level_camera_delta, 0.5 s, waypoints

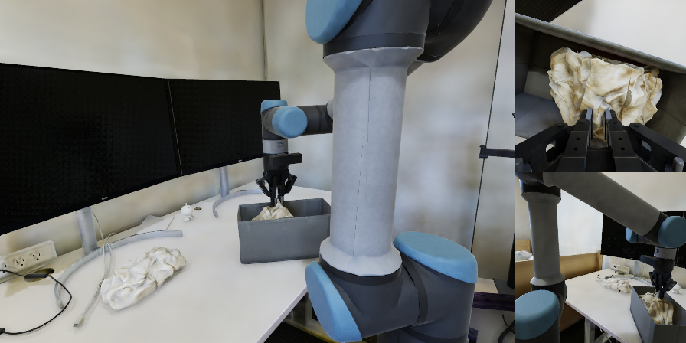R 48 289 812, 0 100 0, -93 0 -36, 11. Camera 441, -1 23 97, 100 5 0

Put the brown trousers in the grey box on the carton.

R500536498500500500490
